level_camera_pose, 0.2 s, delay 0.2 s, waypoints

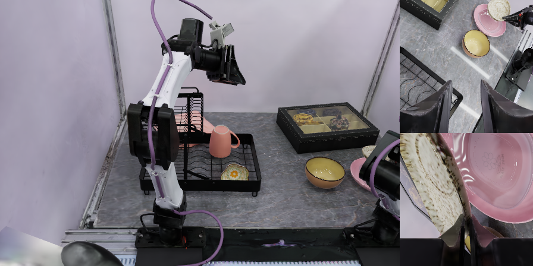R 629 683 841, 14 69 71, -15 72 -68, 5. L 113 401 895, 85 34 40, 51 -40 -76, 30. Camera 790, 0 55 83, 100 0 0
R657671460514569571485572432005 L528600474585534540551460424030

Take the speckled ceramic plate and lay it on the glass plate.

R656682460515569571486572432000 L528600474585534540551461424030
